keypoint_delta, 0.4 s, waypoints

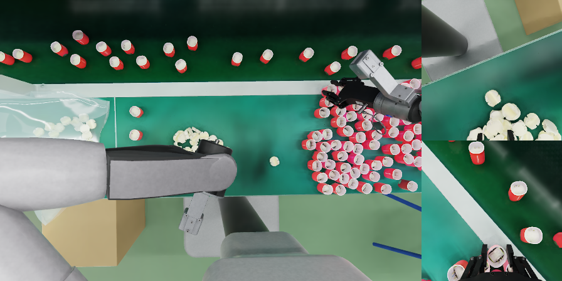R 344 685 144, -41 84 36, 67 0 74, 29. L 6 684 -53, -1 100 0, -94 0 33, 38. Camera 731, 1 100 0, 100 -1 0

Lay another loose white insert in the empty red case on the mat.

R501461502507500509493500493 L499523500505499497497499500
